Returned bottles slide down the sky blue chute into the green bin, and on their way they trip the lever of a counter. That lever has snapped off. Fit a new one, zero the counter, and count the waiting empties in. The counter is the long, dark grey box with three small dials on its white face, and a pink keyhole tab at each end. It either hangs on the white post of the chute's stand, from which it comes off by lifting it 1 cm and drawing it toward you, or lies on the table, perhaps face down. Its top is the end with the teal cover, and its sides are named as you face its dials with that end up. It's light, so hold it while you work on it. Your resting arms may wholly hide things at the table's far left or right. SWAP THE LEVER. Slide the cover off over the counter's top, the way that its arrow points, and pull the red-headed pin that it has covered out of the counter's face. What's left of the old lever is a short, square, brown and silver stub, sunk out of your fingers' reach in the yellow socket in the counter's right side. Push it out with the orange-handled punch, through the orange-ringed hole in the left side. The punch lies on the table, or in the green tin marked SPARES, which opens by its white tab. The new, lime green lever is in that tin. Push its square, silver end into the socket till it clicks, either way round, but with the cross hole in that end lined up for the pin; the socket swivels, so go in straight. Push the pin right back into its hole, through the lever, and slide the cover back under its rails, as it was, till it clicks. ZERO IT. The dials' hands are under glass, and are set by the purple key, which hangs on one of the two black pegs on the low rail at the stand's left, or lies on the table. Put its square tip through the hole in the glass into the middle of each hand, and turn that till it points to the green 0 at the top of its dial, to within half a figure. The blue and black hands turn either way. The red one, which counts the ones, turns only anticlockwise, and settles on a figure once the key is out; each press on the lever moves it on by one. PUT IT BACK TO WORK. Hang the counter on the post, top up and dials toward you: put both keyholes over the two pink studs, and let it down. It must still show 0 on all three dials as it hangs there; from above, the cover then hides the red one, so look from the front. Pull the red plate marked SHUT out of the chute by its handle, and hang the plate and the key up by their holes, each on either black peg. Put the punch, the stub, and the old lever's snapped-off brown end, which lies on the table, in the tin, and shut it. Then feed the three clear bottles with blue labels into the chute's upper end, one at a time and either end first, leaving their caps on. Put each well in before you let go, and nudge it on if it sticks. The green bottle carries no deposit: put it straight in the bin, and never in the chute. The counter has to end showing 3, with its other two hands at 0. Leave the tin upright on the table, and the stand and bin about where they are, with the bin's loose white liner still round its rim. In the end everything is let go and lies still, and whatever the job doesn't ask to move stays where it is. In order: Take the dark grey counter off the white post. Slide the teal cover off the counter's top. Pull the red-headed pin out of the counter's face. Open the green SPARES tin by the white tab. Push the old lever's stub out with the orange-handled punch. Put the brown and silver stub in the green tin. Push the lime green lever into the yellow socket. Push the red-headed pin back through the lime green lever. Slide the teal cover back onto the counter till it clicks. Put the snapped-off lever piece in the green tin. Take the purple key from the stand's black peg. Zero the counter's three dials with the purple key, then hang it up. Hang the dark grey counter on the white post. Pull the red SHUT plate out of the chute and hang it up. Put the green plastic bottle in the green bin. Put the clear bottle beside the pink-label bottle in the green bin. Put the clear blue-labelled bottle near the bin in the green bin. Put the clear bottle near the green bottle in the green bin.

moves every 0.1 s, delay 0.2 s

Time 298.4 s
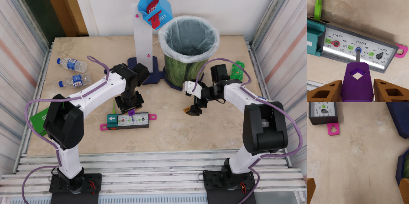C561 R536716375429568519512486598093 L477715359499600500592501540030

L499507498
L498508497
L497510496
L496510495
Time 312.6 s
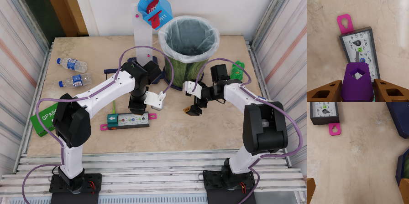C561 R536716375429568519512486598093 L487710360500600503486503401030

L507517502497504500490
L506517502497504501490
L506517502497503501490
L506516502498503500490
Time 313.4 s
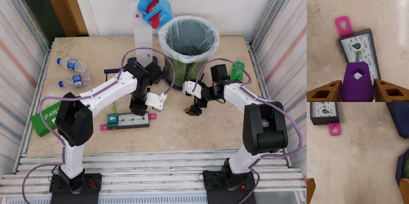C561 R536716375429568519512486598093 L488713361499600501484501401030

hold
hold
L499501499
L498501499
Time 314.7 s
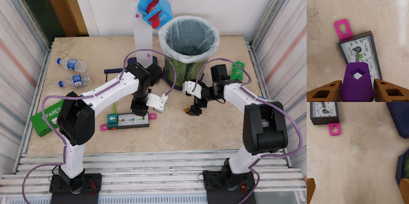C561 R536716375429568519512486598093 L489715361500600501482501402030

L500501500500504500490
L499503500500507500490
L500504500500507500490
L501504501500506500490
L502503502501504499490
L502504502
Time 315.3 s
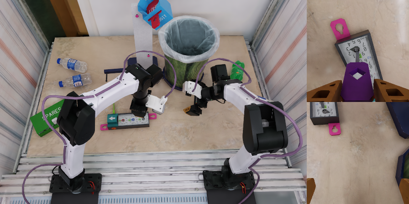C561 R536716375429568519512486598093 L488716360499600500478500403030

L501505502
L501504502
L501505502
L501505502
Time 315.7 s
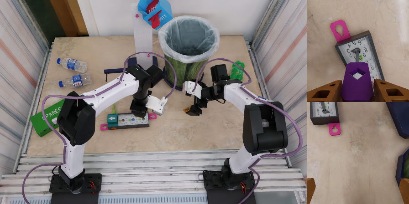C561 R536716375429568519512486598093 L489717360499600501476500403030

L501506502
L501507502
L500506502
L500504502
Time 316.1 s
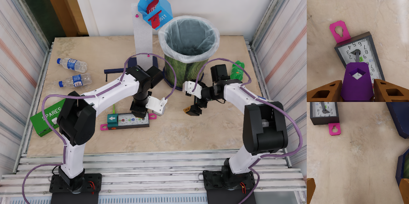C561 R536716375429568519512486598093 L489719360500600501475501403030

L500502502
L500502502
L500502502
L500501501
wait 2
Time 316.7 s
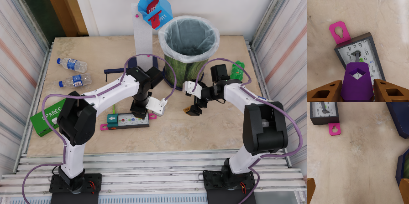C561 R536716375429568519512486598093 L489719361500600501475501403030

hold
L500501501500482500490
L500501501500464500490
L500500501500449500490
L500500501500441499490
L500500501500436499490
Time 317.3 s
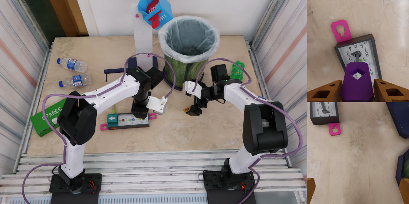C561 R536716375429568519512486598093 L489720361500600501490501400030

L500500501500434499490
L501500501500433499490
L501500501500433499490
L501500501500433499490
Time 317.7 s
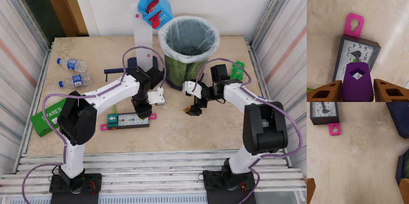C561 R536716375429568519512486598093 L489720360500600501545501410030

L501500501500432499490
L501500502500432499490
L501500502500432499490
L501500502500432499490
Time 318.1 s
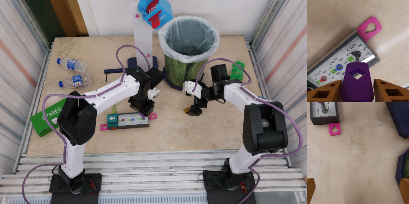C561 R536716375429568519512486598093 L489720360500600501588500452030

L501500502500432499490
L501500502500450500490
L500500502501467500490
L500500502501492500490
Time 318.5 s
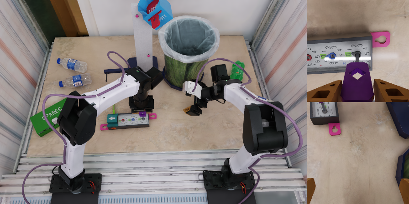C561 R536716375429568519512486598093 L489720360500600500600500510030

L500500502501509501490
L500500502501511501490
L500500502501508501490
L500500502501504500490
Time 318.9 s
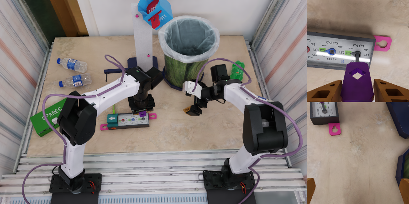C561 R536716375429568519512486598093 L489720360500600500598500521030

L500500502
L500500502
hold
hold
